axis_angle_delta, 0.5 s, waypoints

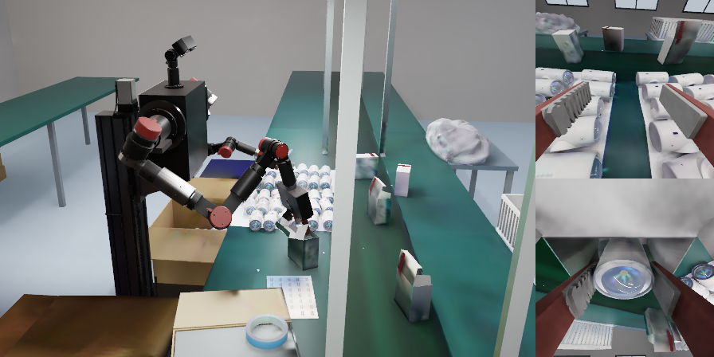R 476 -209 127, 26 15 -96, -52 85 -1, 48. L 396 408 131, 93 1 -36, 2 -100 2, 70. Camera 530 -1771 871, -10 93 -34, 99 11 0

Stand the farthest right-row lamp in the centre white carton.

right position: 0.1 0.1 -2.8; rotation: -0.62 0.28 -0.74 0.5; gripper: 0.5
